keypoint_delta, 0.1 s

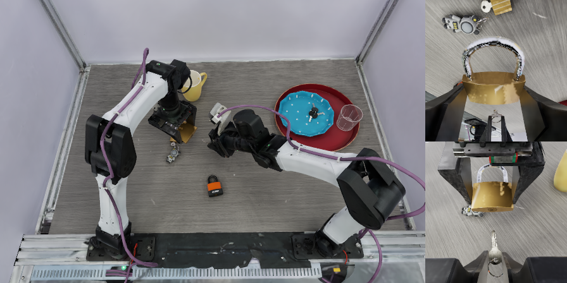R -24 827 465, -76 47 45, 51 1 86, 19. L -116 837 515, -1 100 -2, 51 2 86, 67. Camera 954, -2 87 49, 100 3 0

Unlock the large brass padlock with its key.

R497499498508504512503504499 L512500495480499464521501535
